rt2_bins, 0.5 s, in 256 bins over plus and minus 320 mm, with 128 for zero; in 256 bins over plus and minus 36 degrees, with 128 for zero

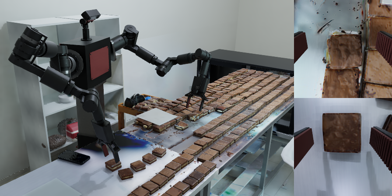R 324 -486 55, 11 24 -96, 91 -42 0, 73. L 567 216 70, -12 -43 -89, -96 27 0, 86. Camera 940 -1674 846, -32 88 -34, 94 34 0

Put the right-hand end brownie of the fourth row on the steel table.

0 128 128 128 128 128 128 34 129 129 120 127 127 124 0
